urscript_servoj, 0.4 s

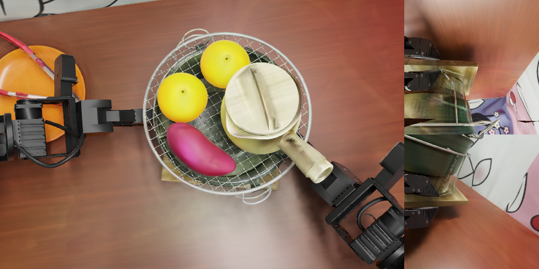R joints 46 -20 -8 -137 -82 22 -12, 346 -172 61, 80 42 -44, -15 -56 -81, 22. L joints -32 43 -36 -85 114 67 7, 404 38 57, 0 -85 -52, -13 -51 85, 22. Camera 206 3 920, 18 -3 -98, -15 -99 0
servoj([0.7975, -0.3438, -0.1356, -2.3922, -1.4286, 0.3820, -0.2121]) # right
rq_move(204) # right
servoj([-0.5505, 0.7444, -0.6341, -1.4877, 1.9911, 1.1708, 0.1292]) # left
rq_move(203) # left

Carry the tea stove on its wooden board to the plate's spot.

servoj([0.9585, -0.2971, 0.0431, -2.4737, -1.2378, 0.2194, -0.1922]) # right
rq_move(255) # right
servoj([-0.4656, 0.8575, -0.5916, -1.5888, 1.9610, 1.1949, 0.0365]) # left
rq_move(255) # left
